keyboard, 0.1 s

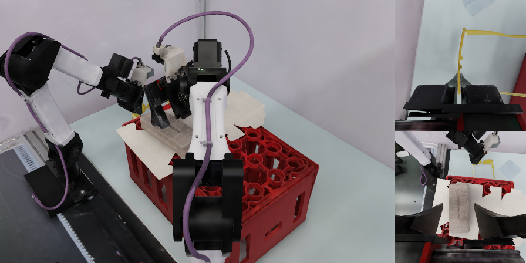R -66 526 689, -60 54 59, 71 1 71, 87. L -198 760 1004, 41 72 56, 80 1 -61, 4. Camera 817, 0 65 76, 100 -1 0

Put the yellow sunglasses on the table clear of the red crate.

L> f3 x4
